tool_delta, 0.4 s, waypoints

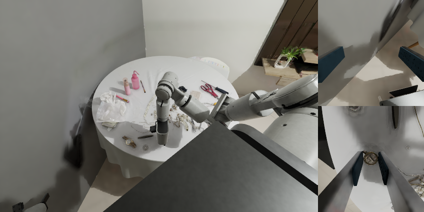R 16 676 395, 0 100 0, 2 0 100, 25. L -552 780 141, -32 69 64, 89 -1 46, 94. Base. Head -38 47. Camera 719, 0 73 68, 100 0 0

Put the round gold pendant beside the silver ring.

R504473527501500504493 L500500500501500500500 B500500500 E500500
